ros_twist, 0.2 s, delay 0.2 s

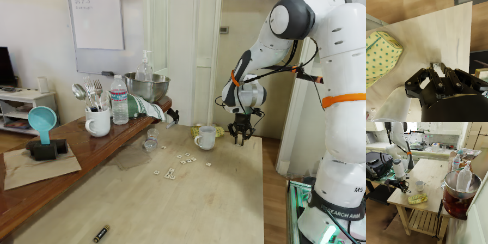R 326 -408 17, -1 0 -100, -99 14 1, 31. Camera 209 639 517, 36 -86 -37, -92 -40 4

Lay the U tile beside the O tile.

twist: {linear: {x: -0.003, y: 0.000, z: 0.001}, angular: {x: 0.00, y: 0.00, z: 0.00}}
gripper: {position: 0.031}
